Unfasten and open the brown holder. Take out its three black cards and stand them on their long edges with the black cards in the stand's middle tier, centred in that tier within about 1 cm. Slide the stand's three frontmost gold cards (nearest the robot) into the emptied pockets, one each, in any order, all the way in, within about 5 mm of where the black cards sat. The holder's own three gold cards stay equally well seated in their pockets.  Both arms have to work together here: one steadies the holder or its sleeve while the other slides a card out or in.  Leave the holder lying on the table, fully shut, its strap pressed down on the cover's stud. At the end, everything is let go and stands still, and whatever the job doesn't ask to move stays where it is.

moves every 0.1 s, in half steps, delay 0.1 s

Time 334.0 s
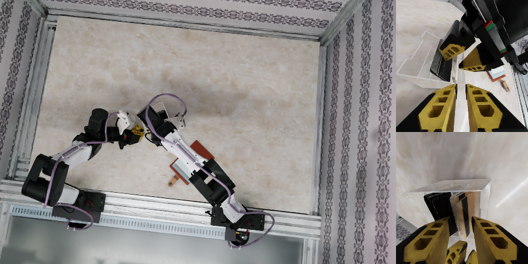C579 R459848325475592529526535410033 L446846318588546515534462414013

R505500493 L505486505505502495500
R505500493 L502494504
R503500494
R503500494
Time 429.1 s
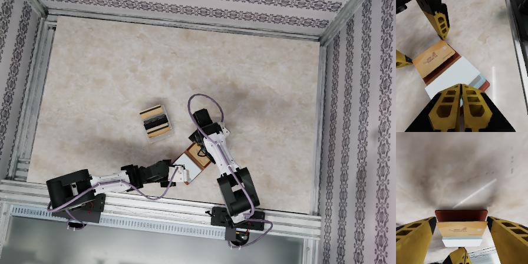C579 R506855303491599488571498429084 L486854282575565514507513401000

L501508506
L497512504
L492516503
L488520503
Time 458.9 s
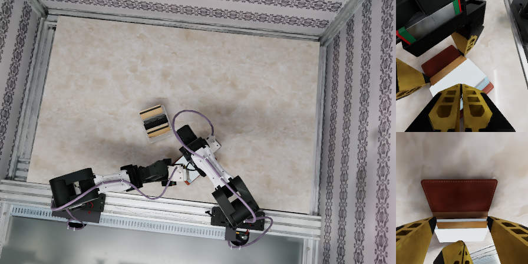C579 R497856291496599491567496426084 L487854283578561515508515401000

R491500495 L490512499499500506500
R491500495 L490512499499500506500
R491500495 L490512499499500506500
R491500495 L492512499
R491500495 L492512499499500506500
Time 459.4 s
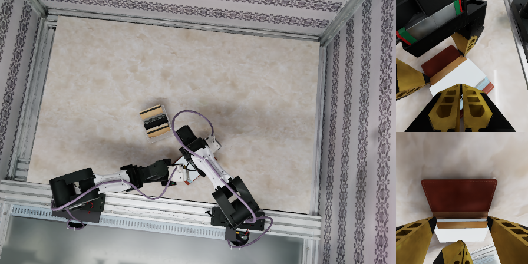C579 R497856291496600491567496426084 L487854283578561515508515401000

R493500495 L492512499499500506500
R489500493 L492512499
R487500492 L490512499499500506500
R487502490 L492512499
R484502488 L492512499499500506500
R485502490 L490512499
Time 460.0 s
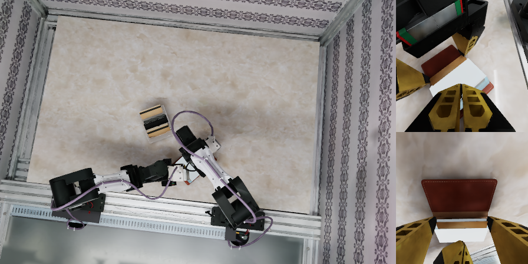C579 R497856291497600492567496426084 L487854283578561515508515401000

R485502490497498504500 L490512499
R485502492497498506500 L490512499
R485502492497498506500 L490512501
R485502492497498506500 L492512501
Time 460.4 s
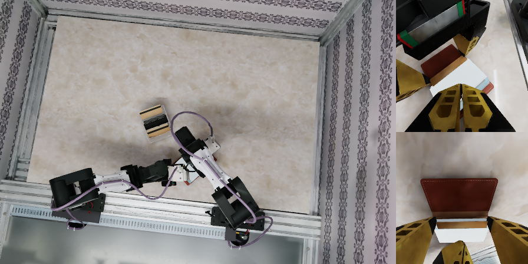C579 R497856291497600493567496426084 L487854283578561515507515401000

R485502492497498506500 L490512499
R487500492497498506500 L490512499
R487500492497498506500 L490512501
R491500495497498506500 L490512501
R496500497497498506500 L490512501
R500500498497498506500 L490512499
R504500500497498506500 L492512499
R502500500497498504500 L490512501
R502500502497498504500 L490510501
L490512501
L490512501
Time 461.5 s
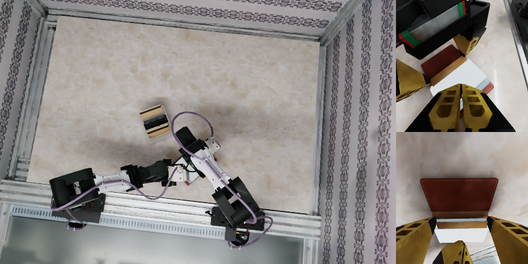C579 R497856291496600492567497426084 L487854283578561515507515401000

L490512501
L490512501
L490512501
L490512501
L490512501
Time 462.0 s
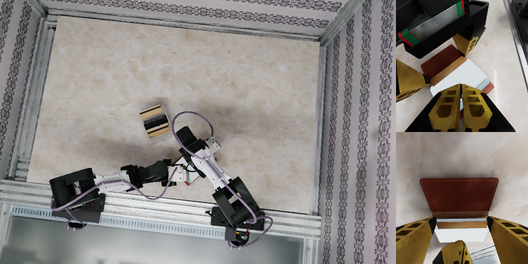C579 R497856291495600491568497426084 L487854283578561515507515401000

L490512501
L490512501
L490512501
R500500500500500500514 L490512501
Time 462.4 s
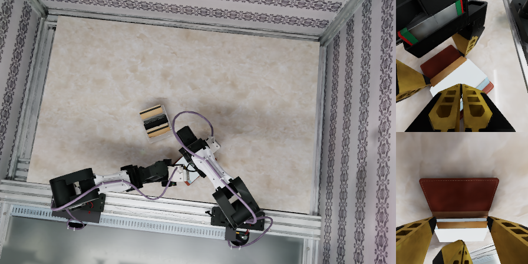C579 R497856291495599491568497427084 L487854283578561515507515401000

R502500502500500500509 L490512501
R504498503500500498506 L490512503
R505498511 L490512501
R508486513 L490512503
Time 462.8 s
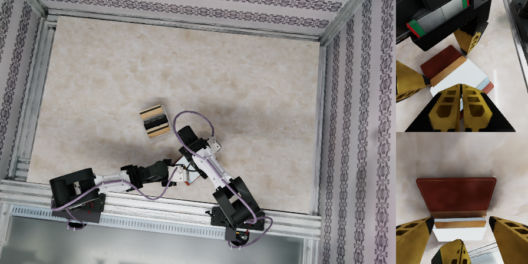C579 R497856290494599489568496427092 L487854283578561515507515401000

R508476515 L490512503
R506458513 L490512501
R508444515506502497500 L490510501
R510454515508504497500 L490512503
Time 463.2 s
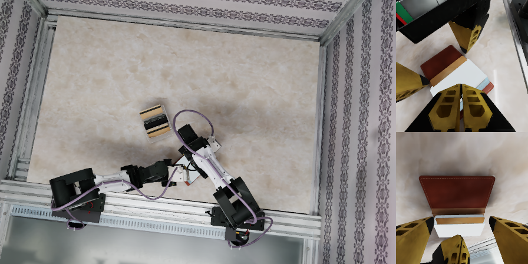C579 R497854290494599487570495428092 L487854283578561515507515401000

R509468521510504497500 L490512501
R507484523510504497500 L490510501
R505490526512504497500 L490510501
R502490530514504496500 L490510501
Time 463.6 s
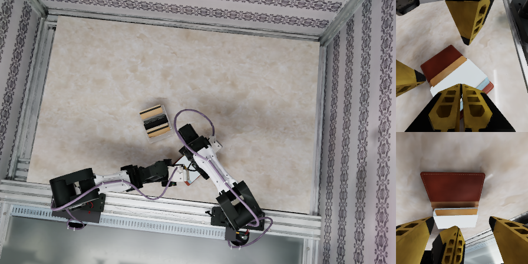C579 R498850288494599485570493429092 L487854283578561515507515401000

R502490530514506498500 L490510501
R502492530514506498500 L490510501
R503494524512504497500 L490510501
R502496520510504497500 L490510501
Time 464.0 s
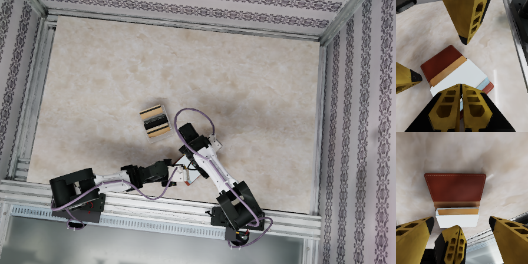C579 R498849289493599486570494428092 L487854283578561515507515401000

R500496518510502499500 L492510501
R499498512506502499500 L492510499
R497500508 L492510499
R497502506 L492510499
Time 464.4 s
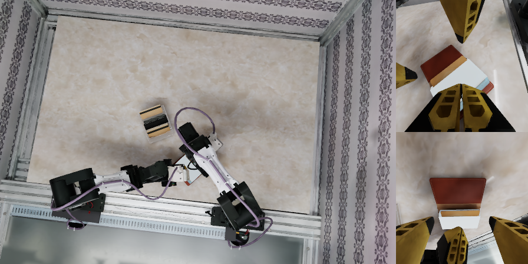C579 R498849291495599489569496428092 L487854283578561515507515401000

R497502504 L492510499
L492510499
L492510499
L492510501
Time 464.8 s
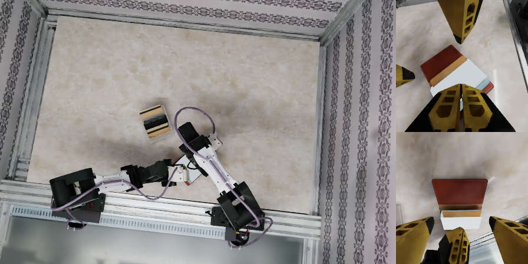C579 R498848292494599490569497427092 L487854283578561515507515401000

L492510501
L492510499
L487494495
L483476492
L460472485
L439466479
R498502496502486500500 L426468473
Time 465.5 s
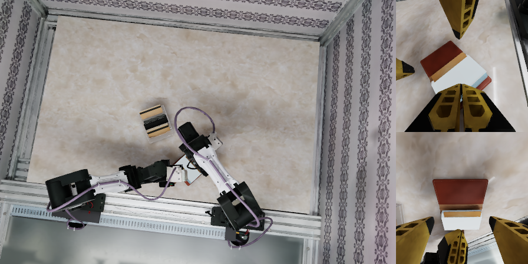C579 R498848292494599490569497427092 L483855282574566514507514401000

R495502495504474500500 L434460472503502488500
R495502495504472500500 L476438483505502477500
R497500492506462499500 L486444482507502473500
R495500489506454499500 L487454479507502473500
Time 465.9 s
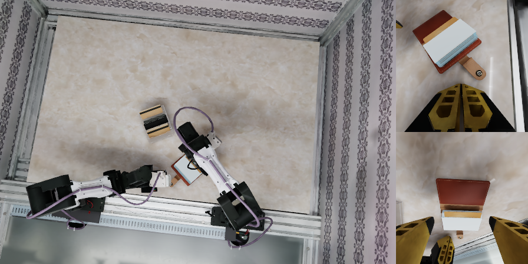C579 R498848292494599491573498432092 L466859277567573513506512401000

R496500486506462499500 L500454484507502471500
R496500486506458499500 L515452494505502473500
R498500484508452499500 L528452501505502475500
R498502482508446497500 L530452500503502477500
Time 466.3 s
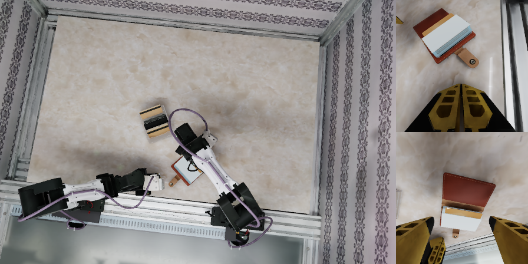C579 R496848292495600493584500445092 L462859275569571514506513401000

R498504480508442497500 L530452500503502477500
R498502482510442497500 L530452500503502477500
R500504482510440499500 L528454501503502477500
R498502482510440499500 L531454502505502477500
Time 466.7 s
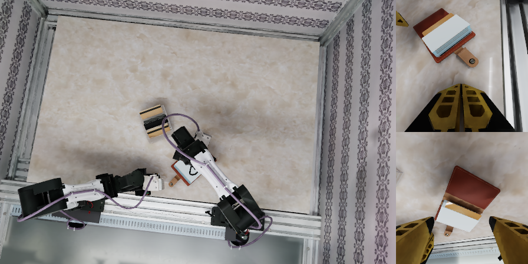C579 R495848290497600495594502467092 L462859274569571514506513401000

R498502484510440499500 L531458504506502479500
R496502484510440499500 L527466505504500483500
R496504484510440499500 L521476506503500488500
R494506483510440499500 L515482504503500492500
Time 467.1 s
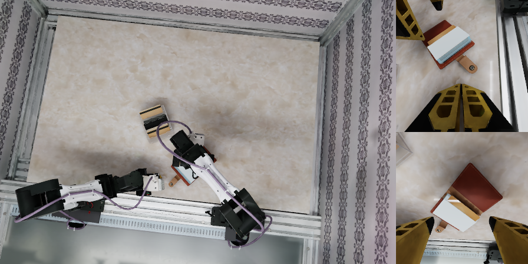C579 R494847288497600498600503493092 L464855274574566514507514401000

R492510483510440499500 L510486503
R492512481510440499500 L506492501
R492514481512440499500 L504494502
R492514481512440499500 L504496502
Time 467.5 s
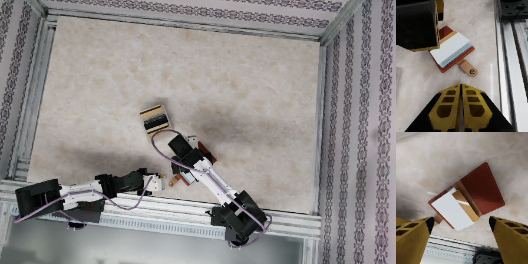C579 R492849285498600500598502519092 L465854275576564515507514401000

R488514483512440501500
R488514485512442501500
R488514485512444501500
R491510489510456501500
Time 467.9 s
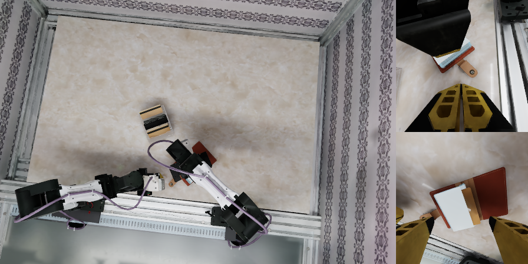C579 R491850283497600503590501544092 L465854275576564515507514401000

R491510489510456501500
R491510489510454501500
R492510487508460501500
R495508491506470501500
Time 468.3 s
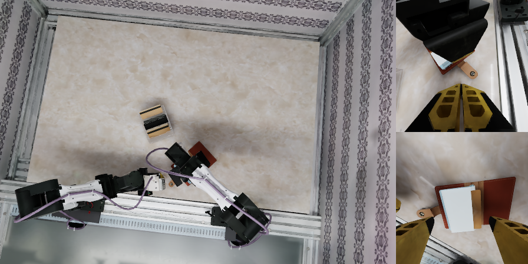C579 R490852281496600506580500560092 L466853275576563515507515401000

R497504492506482501500
R499504492504488502500 L498504500
R501504492504490502500
R501504492502492502500 L498504500
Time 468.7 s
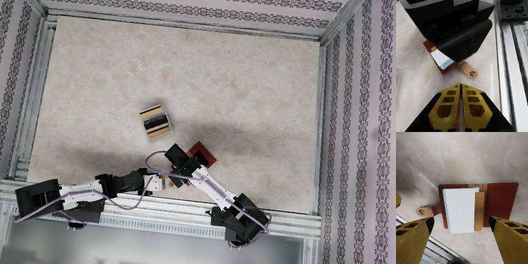C579 R489852281496600507576499565092 L466853275576563515507515401000

R501502494502492502500
hold
hold
hold
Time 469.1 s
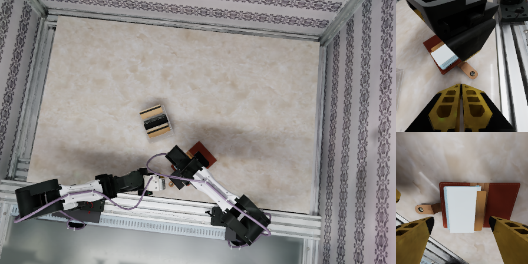C579 R490852280495600508573499568092 L466853275576563515507515401000

hold
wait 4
R504510502
R508516503500502500500
R511520505
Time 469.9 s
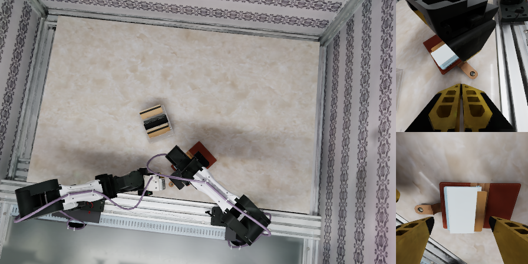C579 R490853280495600508573499569092 L466853275576563515507515401000

R509516507
R505514509
R505516509
R505518509
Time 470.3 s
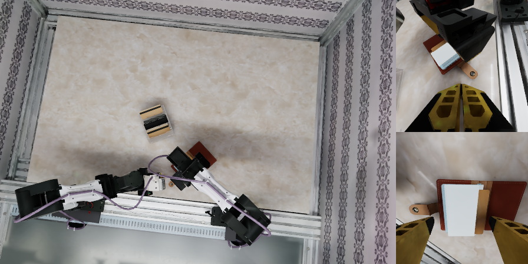C579 R491855280494599508572498569092 L466853275576563515507515401000

R505518507
R505518505
R505520505
R506518503496504498500
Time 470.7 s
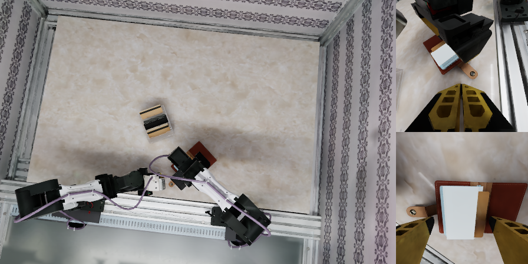C579 R491856280493599510572498569092 L466853275576563515507515401000

R506516503496504497500
R506516503496504497500
R506516501496504497500
R506516501496504497500
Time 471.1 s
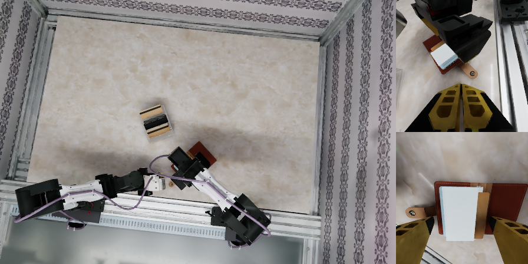C579 R491857281493599510572498569092 L465853275576563515507515401000

R506512501496504497500
R504506502
hold
hold
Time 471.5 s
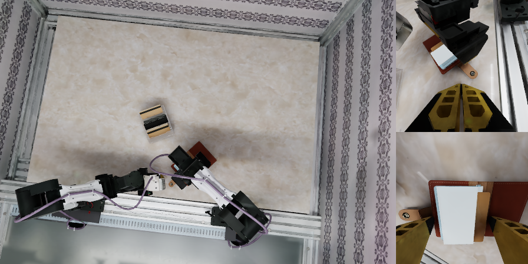C579 R491858281495600508573498568092 L465853275576563515507515401000

hold
R500500500498502500495
R500500500498502500495
R500500500500500500494
R502500502500500500494
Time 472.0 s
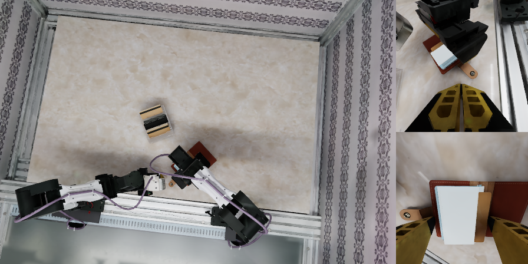C579 R491858281494600508573499568088 L465853275576563515507515401000

R502500502500500500494
R502498502502500498494
R500498502502500498494
R500498502502500498494
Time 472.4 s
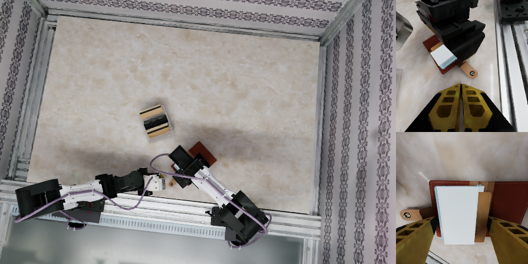C579 R491859281494600507573500568079 L465853275576563515507515401000

R500498502502500498494
R500498502502500498494
R500498502502500498494
R500498504502500500495
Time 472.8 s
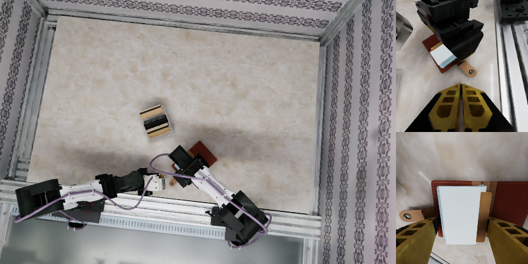C579 R491859281494600507573500568073 L465853275576563515507515401000

R500498504502500500495
R500498504502500500507
hold
R500498504
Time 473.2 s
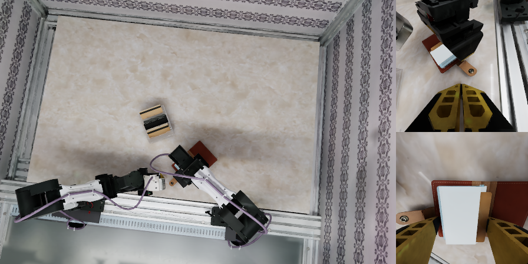C579 R491859281494600507573500568073 L465853275576563515507515401000

R500498504
hold
hold
hold
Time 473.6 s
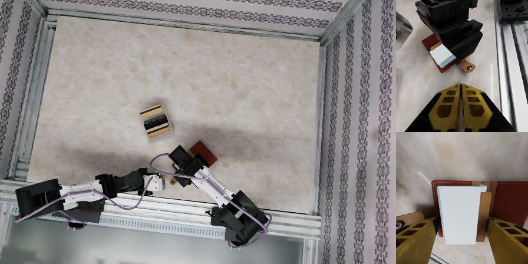C579 R491859281494600508573499568073 L465853275576563515507515401000

hold
hold
R498496500495500507500
R498494500490500513500
R498492498484500518500
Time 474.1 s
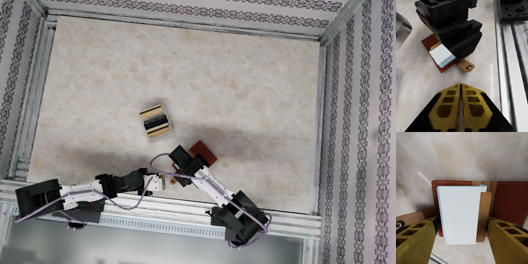C579 R492858282494600508574499568073 L465853275576563515507515401000

R493492495481498522500
R489490489477496527500
R486490484475494529500
R485490480473492529500
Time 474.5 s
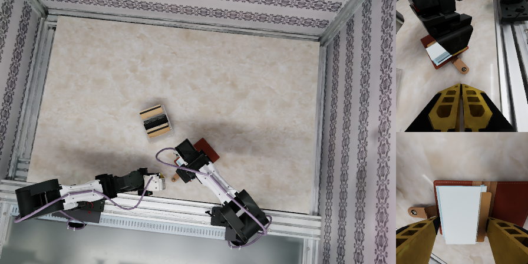C579 R493858284488599504576506565073 L465853275576563515507515401000

R483490476472492532500
R481490474475492525500
R481492474480492521500
R481494474484492516500
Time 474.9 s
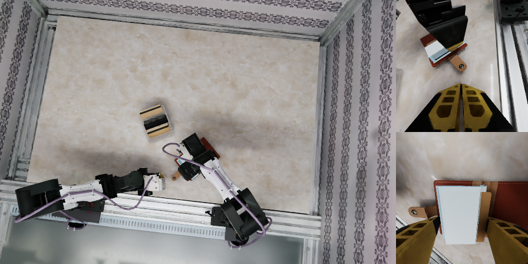C579 R494857285480598497575517564073 L465853275576563515507515401000

R481494476486492516500
R481496476486494516500
R481496476488494514500
R481496478488496514500
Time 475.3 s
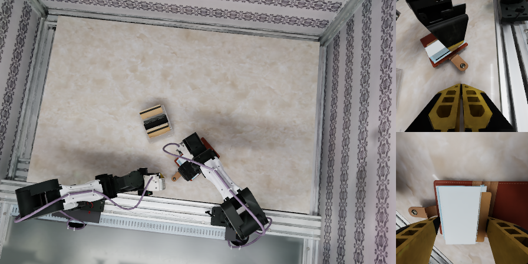C579 R494857285479598496574518565073 L465853275576563515507515401000

R483496480489498511500
R488498483491498509500
R492498487493500507500
R497500492
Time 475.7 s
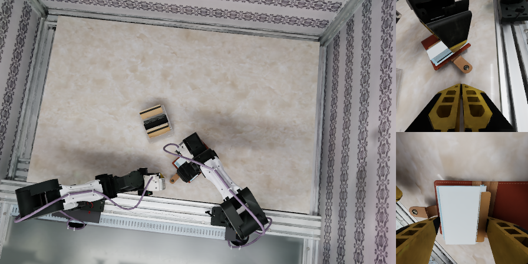C579 R492856283474596491571525565072 L465853275576563515507515401000

R502500496
R504502500
R506502501
R504502502
